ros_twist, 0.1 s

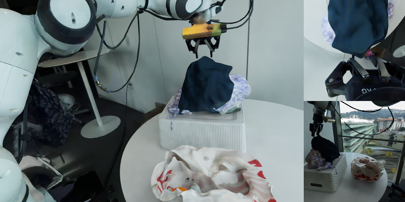R 794 214 387, 30 25 -92, -63 78 1, 60. Camera 192 -399 571, 40 82 -40, 85 -50 -17

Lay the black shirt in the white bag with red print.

twist: {linear: {x: 0.001, y: 0.002, z: -0.031}, angular: {x: 0.00, y: 0.00, z: 0.00}}
gripper: {position: 0.060}
